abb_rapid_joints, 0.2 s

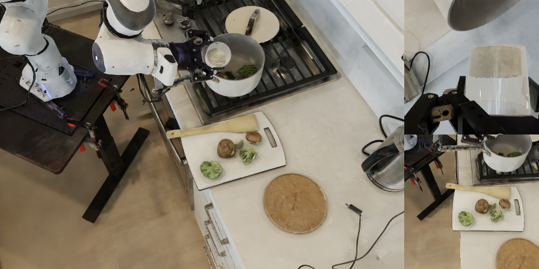R joints 21 -5 -25 -127 90 136 -82, 644 68 276, 65 67 -36, -44 72 54, 65. Camera 899 -623 1083, -21 47 -86, 91 41 0
MoveAbsJ [20.6,-5.0,-25.5,-127.4,89.6,136.0,-82.3], vmax, fine, tool0;
g_MoveTo 65.1;

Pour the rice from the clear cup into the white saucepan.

MoveAbsJ [23.2,-5.4,-22.5,-128.4,95.1,140.4,-76.7], vmax, fine, tool0;
g_MoveTo 64.7;
